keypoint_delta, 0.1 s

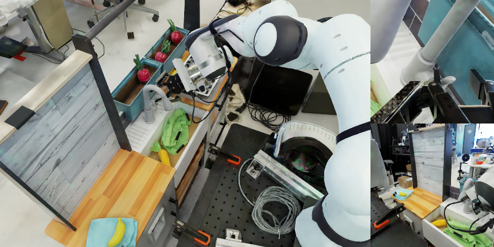R -124 815 768, -86 47 -20, -43 -45 79, 40. Camera 915, 0 79 61, 100 0 0

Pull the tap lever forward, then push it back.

R495501505501499498503505491
